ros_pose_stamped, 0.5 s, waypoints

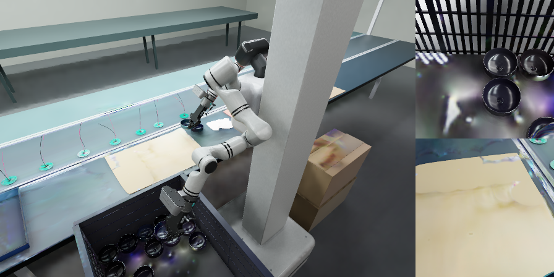R 254 215 91, 11 64 -76, 99 -16 0, 2. L -191 590 5, -2 52 -86, 100 4 0, 3. Camera -635 742 790, 64 -47 -60, -59 -81 0
right_pose: {position: {x: 0.2542, y: 0.2151, z: 0.0909}, orientation: {x: -0.716, y: -0.607, z: -0.264, w: 0.224}}
right_gripper: {position: 0.0025}
left_pose: {position: {x: -0.1910, y: 0.5897, z: 0.0055}, orientation: {x: -0.669, y: -0.693, z: -0.187, w: 0.192}}
left_gripper: {position: 0.0027}

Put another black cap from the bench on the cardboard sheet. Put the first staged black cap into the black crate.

right_pose: {position: {x: 0.2121, y: 0.2694, z: 0.0850}, orientation: {x: -0.636, y: -0.692, z: -0.231, w: 0.253}}
right_gripper: {position: 0.0000}
left_pose: {position: {x: -0.2303, y: 0.6208, z: -0.0428}, orientation: {x: -0.564, y: -0.784, z: -0.150, w: 0.212}}
left_gripper: {position: 0.0000}
